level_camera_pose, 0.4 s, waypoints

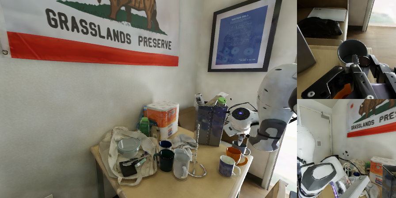R 635 411 732, 54 64 54, 70 1 -72, 24. Camera 604, 0 22 98, 100 -1 0
R659603433554564554570501428024

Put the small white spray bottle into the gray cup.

R660605436553564555572501430000
